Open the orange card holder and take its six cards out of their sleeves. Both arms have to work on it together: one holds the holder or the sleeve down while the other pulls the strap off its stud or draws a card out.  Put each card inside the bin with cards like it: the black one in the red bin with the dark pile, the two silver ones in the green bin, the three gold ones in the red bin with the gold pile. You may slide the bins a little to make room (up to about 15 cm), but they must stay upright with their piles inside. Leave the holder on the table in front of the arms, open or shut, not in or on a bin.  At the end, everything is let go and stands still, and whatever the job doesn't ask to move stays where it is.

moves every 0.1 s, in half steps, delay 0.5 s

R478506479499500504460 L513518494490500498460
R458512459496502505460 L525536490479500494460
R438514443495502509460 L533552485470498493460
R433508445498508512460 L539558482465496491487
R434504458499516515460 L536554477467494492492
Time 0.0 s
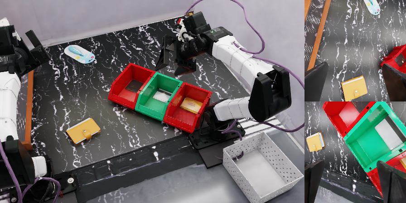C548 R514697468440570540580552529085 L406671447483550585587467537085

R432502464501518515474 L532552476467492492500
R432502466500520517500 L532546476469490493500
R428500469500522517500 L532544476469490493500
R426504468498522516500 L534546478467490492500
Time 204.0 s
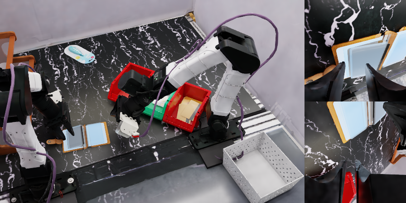C548 R464724432434575490426433494015 L426740427534594506591466525031

R432474481498494527500 L499530515
R436470483498494523500 L500530513
R438470483499496521500 L500530513
R444472484499496519500 L499530515
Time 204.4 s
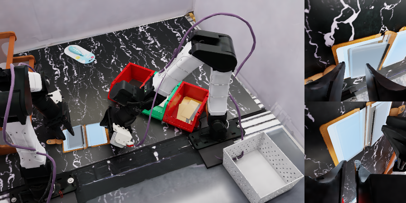C548 R456733429433573484429431487015 L426740427534594506591466525031

R450474486498496516500 L499530515
R454476487499498515500 L499530515
R453476489499498515500 L499530515
R455476488499498515500 L500530513
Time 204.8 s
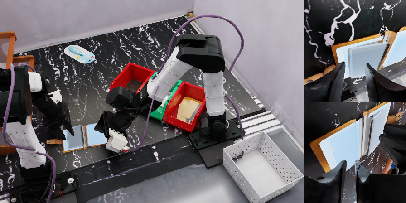C548 R450737428430569482432428485015 L426740427534594506591466525031

R461476490500498513500 L499530515
R469474491498498510500 L499530515
R473476492498500510500 L499530515
R476476491499500508500 L499530515
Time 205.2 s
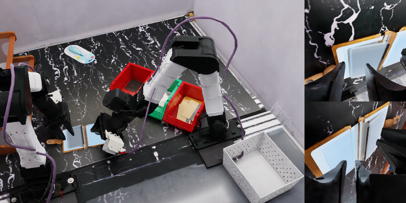C548 R447738427429568481434427485015 L426740427534594506591466525031

R476476491499500508500 L499530515
R477476493499500508500 L499530515
R485482499500500506500 L500530513
R495492502 L500530513
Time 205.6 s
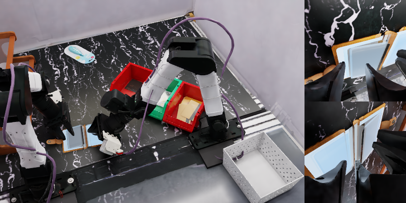C548 R446738426428567481435426485015 L426740427534594506591466525031

L500530513
L499530515
L497530514
L499530515
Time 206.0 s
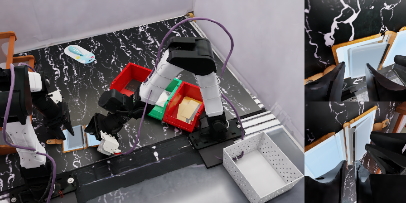C548 R443735425426564480438424484015 L426740427534594506591466525031

R494506500 L500530513
R488510498 L500530513
R484514496 L499530515
R488510498 L500530513
R488506498 L500530513
R487504495 L500530513
R482506496 L499530515
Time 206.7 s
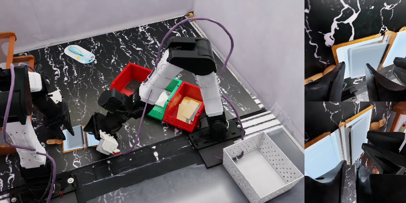C548 R442735425426564480438423484015 L426740427534594506591466525031

R482510496 L500530513
R488506498 L499530515
R492502499 L499530515
R496498499 L499530515
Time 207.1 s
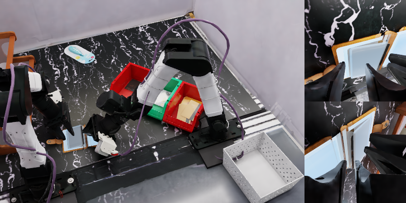C548 R441737425426564480438423484015 L426740427534594506591466525031

R496498499 L499530515
R496498500 L499530515
R496498500 L499530515
L500530513
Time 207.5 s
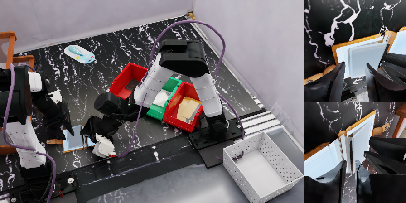C548 R439739424426564480438423484015 L426740427534594506591466525031

L500530513
L499530515
L497530514
L499530515
L500530513
L500530513
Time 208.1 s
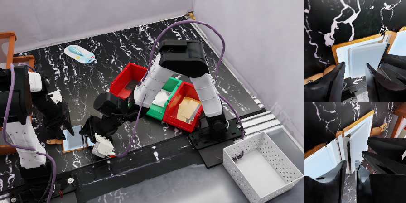C548 R438738424426564480438423484015 L426740427534594506591466525031

R500500500500500500495 L499530515
R502502501500500500495 L499530515
R501502498500500500495 L500530513
R500500500500500500495 L500530513
R500500500500500500495 L499530515
R500496500499500502495 L499530515
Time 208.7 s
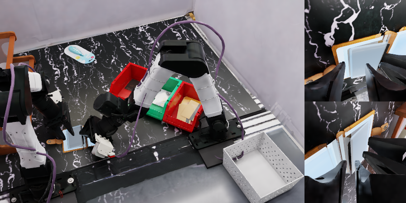C548 R438738424426564481438423484014 L426740427534594506591466525031

R498492499 L499530515
R500492500 L500530513
R503492499 L500530513
R504492500499500504506 L499530515
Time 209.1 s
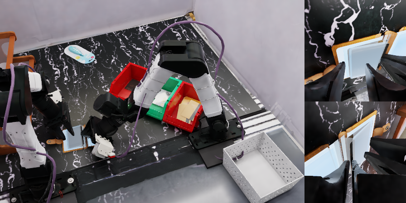C548 R439739424426565481437424484001 L426740427534594506591466525031

R510492502 L499530515
R516492504 L499530515
R521490506 L499530515
R526490505 L499530515
R525492503 L499530515
R523490502 L499530515
R519492501 L499530515
R519494501 L499530515
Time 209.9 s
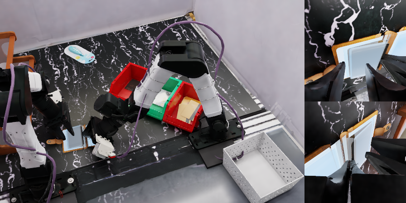C548 R439739424426564481438423485001 L426740427534594506591466525031

R519494501 L499530515
R518494503 L499530515
R516494502 L499530515
R510496502 L497530514
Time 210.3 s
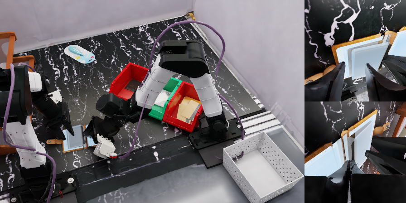C548 R440739424425563481439422485001 L426740427534594506591466525031

R502496501 L497530514
L497530514
L500530513
R498496499 L500530513
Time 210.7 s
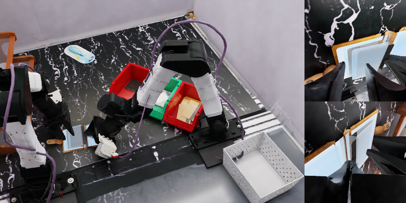C548 R441739425425563481438423485001 L426740427534594506591465525031

L500530513
L500530513
R498498499 L500530513
L497530514
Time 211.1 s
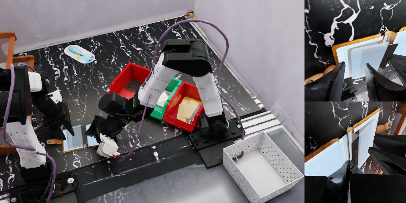C548 R443739425426564480438423485001 L426740427534594506591465525031

R498498499 L497530514
L497530514
R498498499 L500530513
L500530513
L500530513
L500530513
L498530512
L497530514
L497530514
R498498499500500500514 L500530513
R498498499500500500512 L500530513
R498498499500500500510 L500530513
L498530512
R500506500 L500530513
R502506501 L499530515
R496506500 L500530513
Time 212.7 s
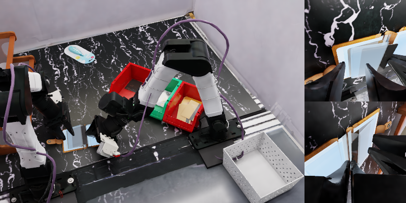C548 R442738425426564480438423485008 L426740427534594506591465525031

R492508499 L497530514
R486510497 L497530514
R482512496 L498530512
R484514496 L500530513
R493522497 L500530513
R498530499501502492500 L500530513
R502532501501502492500 L498530512
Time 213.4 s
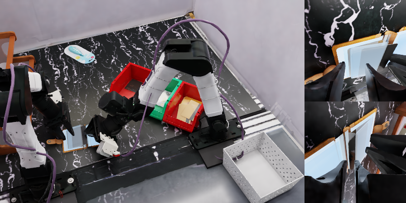C548 R442737424425563480439422485013 L426740427534594506591465525031

R502532501501502492500 L497530514
R502532501501502492500 L497530514
R502528501501502492500 L500530513
R499516502 L500530513
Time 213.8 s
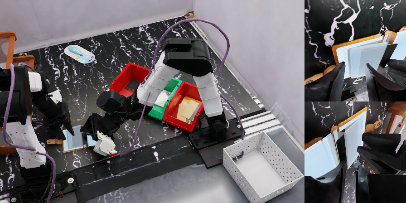C548 R440735424423561480441421485013 L426740427534594506591465525031

R500506500 L500530513
L500530513
R504504500 L497530514
R504504501 L497530514
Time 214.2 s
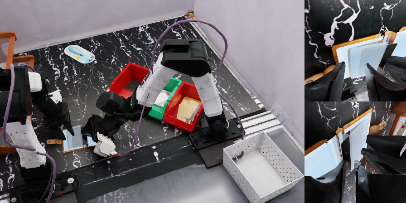C548 R440738424425563480439422484013 L426740427534594506591465525031

R504504501 L497530514
L500530513
L500530513
L500530513
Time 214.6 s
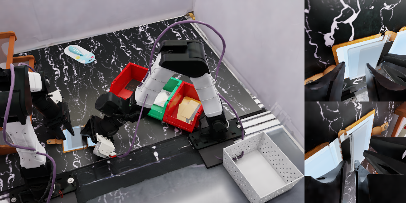C548 R439738424425563480439423484013 L426740427534594506591465525031

L499530515
L497530514
L497530514
R516486504 L497530514
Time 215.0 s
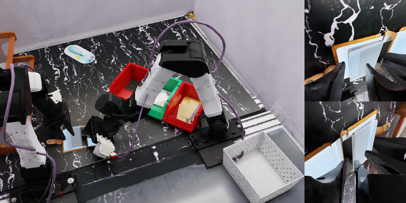C548 R440739425426564481438423485013 L426740427534594506591465525031

R533470510501500496500 L500530513
R549456512 L500530513
R560442512502500494500 L500530513
R539458510 L500530513
R519486507 L498530512
R509516505 L497530514
R507520505 L497530514
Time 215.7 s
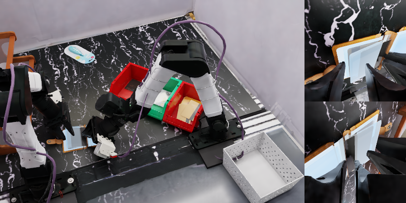C548 R442738425427566481436425485013 L426740427534594506591465525031

R500522504 L500530513
R497518503 L500530513
R491516501 L500530513
R487512501 L497530514
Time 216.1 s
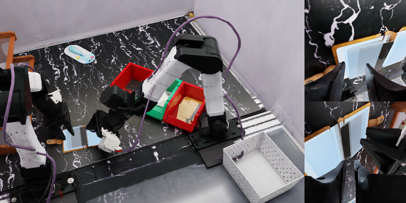C548 R445732425427565481436424485013 L426740427534594506591465525031

R483502500502498507500 L498530512
R481492499501498509500 L500530513
R483486500501498509500 L500530513
R485486501502498507500 L500530513
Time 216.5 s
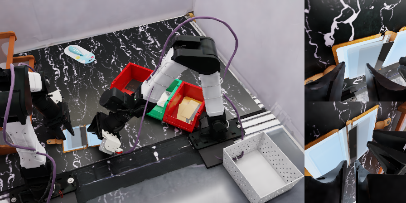C548 R446735425429568481434427485013 L426740427534594506591465525031

R487486501502498507500 L497530514
R487486500502498507500 L497530514
R489490500502498507500 L497530514
R491492501 L500530513
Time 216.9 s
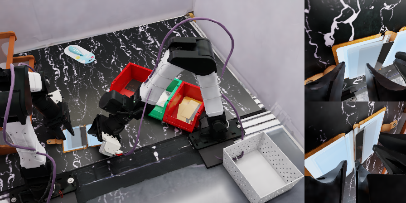C548 R446738425430569481433427485013 L426740427534594506591465525031

R494494500 L500530513
R497496501 L500530513
L497530514
L497530514
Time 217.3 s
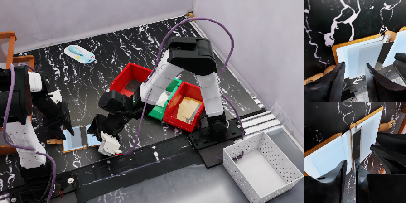C548 R445737425429568481434426485013 L426740427534594506591465525031

L500530513
R498506499 L500530513
R494510498 L500530513
R491514497 L497530514
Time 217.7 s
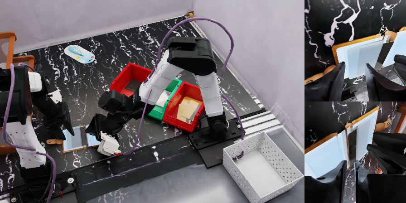C548 R444736425428566481436425483013 L426740427534594506591465525031

R489514496 L497530514
R489510496 L500530513
R489508496 L500530513
R489510494 L500530513
R489512494 L497530514
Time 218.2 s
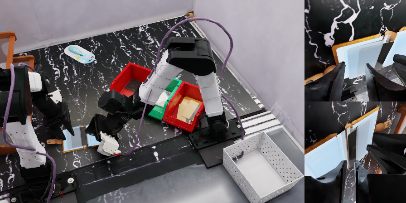C548 R443737425428566481436425483013 L426740427534594506591465525031

R492510493 L497530514
R498506495 L497530514
R500504496 L500530513
R501504496 L500530513
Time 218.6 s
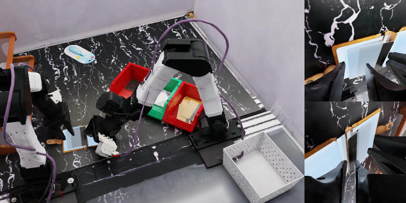C548 R441739425427566481436425483013 L426740427534594506591465525031

R502504494 L500530513
R502504494 L497530514
R501504496 L497530514
R503504499 L497530514
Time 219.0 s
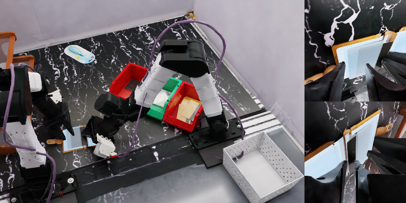C548 R440739425427566481436425483013 L426740427534594506591465525031

R503504499 L500530513
R503504499 L500530513
R503504499 L500530513
R503504499 L497530514
R503502499 L499530515
L497530514
L500530513
L497530514
L500530513
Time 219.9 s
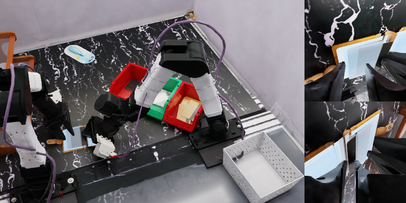C548 R440739425427566481436425484013 L426740427534594506591465525031

L500530513
L500530513
L497530514
L497530514
L497530514
L500530513
L500530513
L500530513
R502502501499500497495 L497530514
R502502501499500497495 L497530514
R502502501500500500495 L497530514
R498498499499500502495 L500530513
R496496499 L500530513
R496496500 L500530513
R496496500 L500530513
R496496500 L499530515
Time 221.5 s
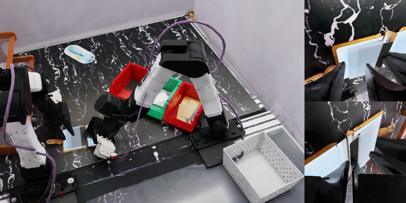C548 R441740425428567481435426484005 L426740427534594506591465525031

R496496499499500502506 L497530514
R496496499 L497530514
R496496499 L497530514
R498496499 L500530513
R500494500 L500530513
R502494501 L500530513
R507492503 L497530514
R513488505 L497530514
R518486504 L497530514
R521486501 L500530513
R519486501 L500530513
R519486501 L500530513
R515488501 L497530514
R515488501 L497530514
R515488501 L499530515
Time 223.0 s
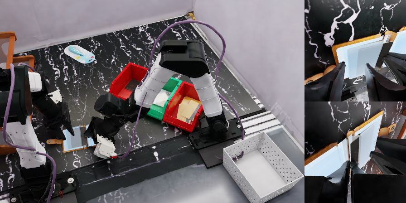C548 R441740425428567481435426484003 L426740427534594506591465525031

R515488501 L500530513
R513488500 L500530513
R507492498 L497530514
R503496499 L497530514
L498530512
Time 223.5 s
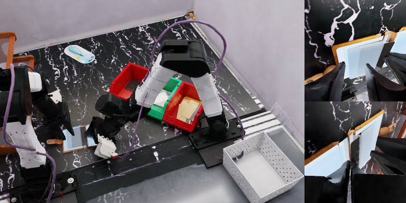C548 R442740425428567482435426484003 L426740427534594506591465525031

L500530513
R501498498500498500514 L500530513
R501498498500498500511 L500530513
R501500498502498501509 L497530514
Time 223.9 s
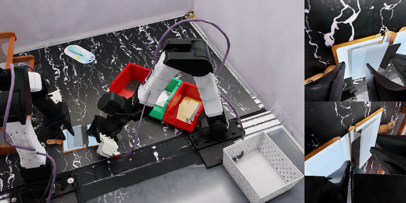C548 R443739425428567482435425485002 L426740427534594506591465525031

R502506501 L498530512
R503510503 L497530514
R501508503 L500530513
R499510502 L500530513
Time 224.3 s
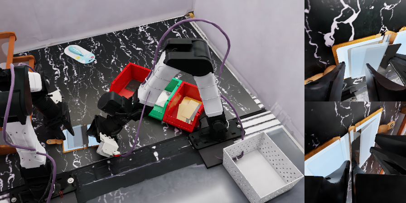C548 R443738425428566481436425485009 L426740427534594506591465525031

R495510502 L500530513
R491512501 L497530514
R487514500 L497530514
R487514500 L497530514
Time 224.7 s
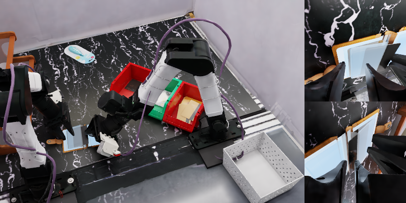C548 R443737424427566480436425484014 L426740427534594506591465525031

R487514500 L500530513
R487512500 L500530513
R487510500 L500530513
R487510500 L497530514
R487510501 L497530514
R489510502 L497530514
R492508504 L500530513
R499506504 L500530513
R503504503 L500530513
R504504501 L497530514
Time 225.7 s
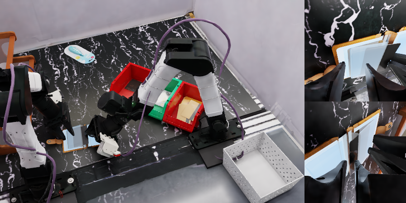C548 R442738424428566480436425483014 L426740427534594506590465525031

R504504501 L497530514
R504504501 L497530514
R504504501 L500530513
R504504501 L500530513
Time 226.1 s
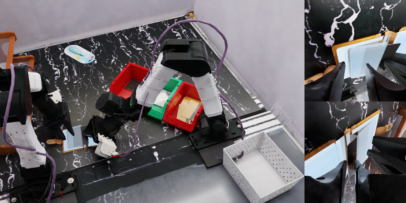C548 R441739425427566481436425484013 L426740427534594506590465525031

R502504501 L500530513
R502504501 L497530514
R502504501 L497530514
R502504501 L498530512
R502504501 L500530513
R502504501 L500530513
L500530513
R503502499 L497530514
L497530514
L497530514
R503502499499500497495 L500530513
R502502501499500497495 L500530513
R502502501500500500493 L500530513
R498498499500500500495 L497530514
R499498497500500500495 L497530514
L497530514
L500530513
L500530513
R498498499499500502504 L500530513
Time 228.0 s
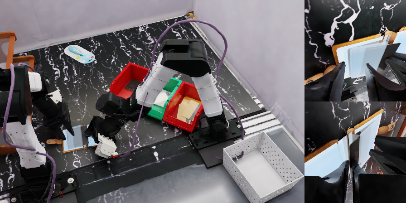C548 R442739425428567481435426484006 L426740427534594506590465525031

R498498499 L497530514
R516494504 L497530514
R531490507 L497530514
R558480515 L500530513
R580468519 L500530513
R583440523 L500530513
R571414522499500497500 L497530514
R559398543499508491504 L497530514
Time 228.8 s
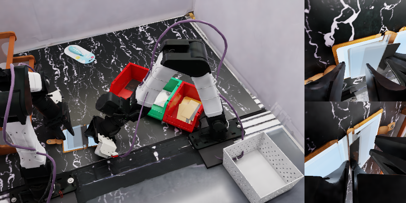C548 R442739425428566481435425484005 L426740427534594506590465525031

R558394562499516485500 L497530514
R560406584497524473500 L500530513
R562414596497530467504 L500530513
R566432591497530467500 L500530513
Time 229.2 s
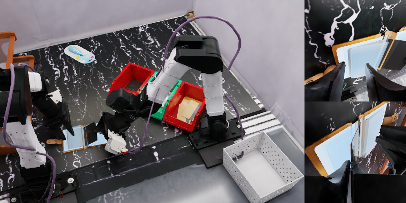C548 R453734428428568484434427486002 L426740427534594507590465525031

R570446582497528467500 L497530514
R570456571499524470500 L497530514
R565460571497524473500 L497530514
R561458576499524478500 L500530513
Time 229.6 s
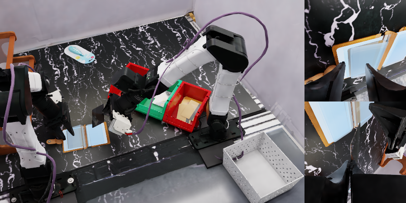C548 R459718440433574491427432494002 L426740427534594507590465525031

R560462580499524478500 L500530513
R559472582501522479500 L500530513
R557482581501518479500 L497530514
R555496580499516478500 L497530514
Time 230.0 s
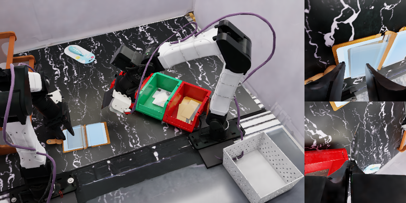C548 R467712452445584499416445507002 L426740427534594507590465525031

R555506580499514478500 L497530514
R551508581501514481500 L500530513
R547508579503512482500 L500530513
R536532563503508486500 L500530513
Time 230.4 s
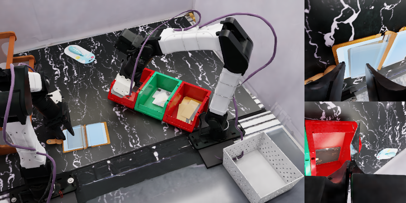C548 R475706465454589506414454520002 L426740427534594507590465525031

R525548548503502491500 L497530514
R516558532504500495500 L497530514
R509548521 L497530514
R503544516 L500530513
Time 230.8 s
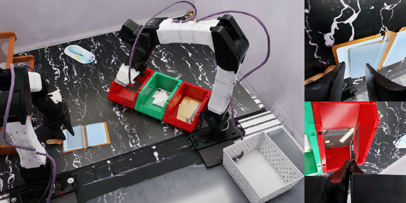C548 R484709477466594509412465531002 L426740427534594507590465525031

R497536514505496504500 L500530513
R496536511505496504500 L499530515
R498538510503496503500 L497530514
R498532510503496503500 L497530514
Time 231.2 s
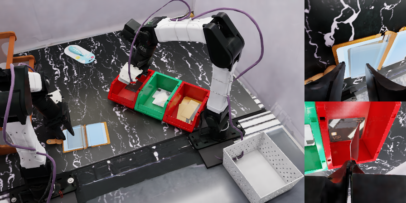C548 R488715482471595509411470535001 L426740427534594507590465525031

R498528510505496504500 L497530514
R499524508505496504500 L500530513
R499524508503496503500 L500530513
R499526508503496503500 L500530513
